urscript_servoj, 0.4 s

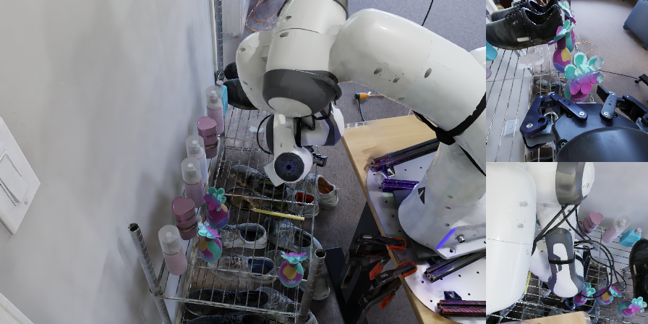R joints -10 63 -28 -126 -107 157 17, 200 -376 -158, -27 -67 -69, -93 37 1, 87. Camera 448 477 856, -5 -64 -77, -100 8 -1
servoj([-0.1659, 1.1028, -0.4854, -2.1946, -1.8601, 2.7470, 0.3007])
rq_move(1)

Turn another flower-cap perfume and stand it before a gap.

servoj([-0.1963, 1.1546, -0.4719, -2.1355, -1.8801, 2.7710, 0.3235])
